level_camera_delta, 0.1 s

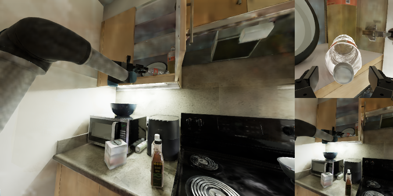R -25 -285 745, 96 0 29, 29 0 -96, 65. Camera 400, 0 -8 100, 100 -4 0

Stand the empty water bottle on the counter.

R500498500500500500499
